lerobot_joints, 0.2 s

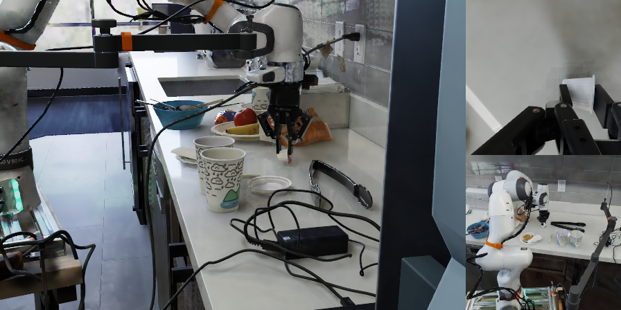R joints 2 30 -24 -101 15 130 108, 624 -222 39, 1 -1 -100, 68 -73 1, 27. Camera -111 -1482 424, 41 87 -26, 90 -43 -1
{"j1.pos": 2.1, "j2.pos": 30.5, "j3.pos": -24.4, "j4.pos": -101.2, "j5.pos": 15.2, "j6.pos": 129.7, "j7.pos": 107.8, "grip.pos": 30}

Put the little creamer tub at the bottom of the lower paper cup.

{"j1.pos": 2.4, "j2.pos": 21.4, "j3.pos": -26.7, "j4.pos": -105.6, "j5.pos": 11.0, "j6.pos": 125.3, "j7.pos": 101.7, "grip.pos": 0}
